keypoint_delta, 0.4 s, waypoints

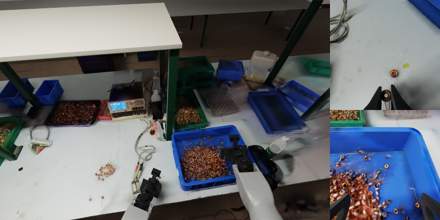R 360 820 438, 9 62 78, 99 -14 1, 89. L -53 927 301, 21 68 70, 93 8 -37, 11. Base. Camera 975, 0 75 66, 100 0 0

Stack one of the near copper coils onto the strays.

R500500500500500500500500500 L502502503496499504505499500 B500500500
